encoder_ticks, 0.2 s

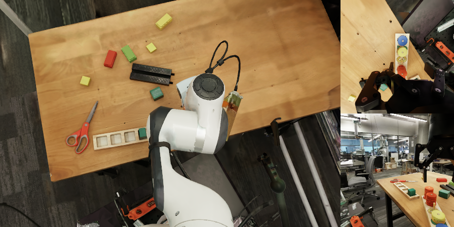R joints -26 -31 -10 -156 -4 124 -75, 288 -206 136, -1 2 -100, -68 73 2, 72. Camera 119 -40 1118, 23 -11 -97, -44 -90 0
1750,1699,1933,276,1999,3457,1189,72

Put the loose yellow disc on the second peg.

1743,1675,1942,279,1990,3445,1205,72
